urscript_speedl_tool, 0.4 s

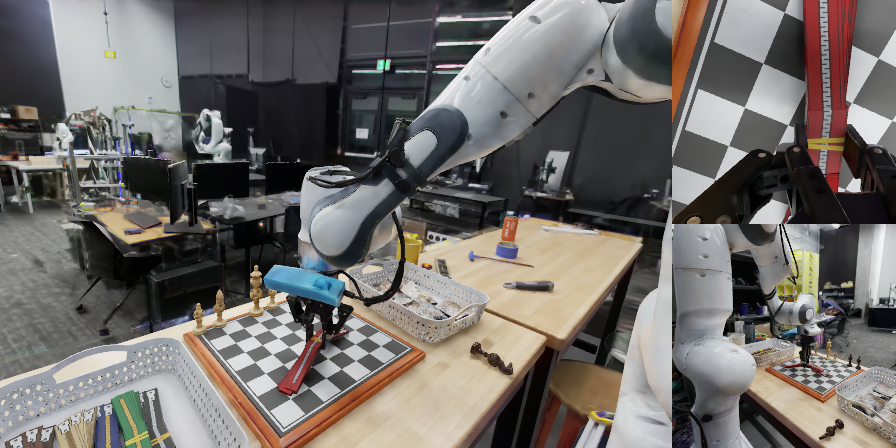R -14 384 572, 0 100 0, -92 0 40, 27. Camera 443, 1 24 97, 100 -6 0

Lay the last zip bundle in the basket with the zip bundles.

speedl(in_tool([0.119, 0.062, -0.231, 0.02, 0.00, -0.71]), a=5)
rq_move(254)
